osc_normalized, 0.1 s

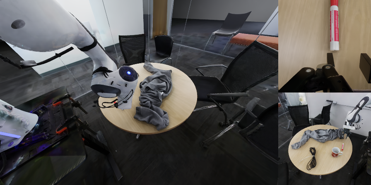R 457 -113 106, -4 45 -89, 99 13 2, 40. Camera 341 -501 589, 39 57 -72, 76 -64 -10

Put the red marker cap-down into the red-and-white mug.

[0.002, -0.003, 0.000, 0.004, -0.005, -0.003, 0.10]
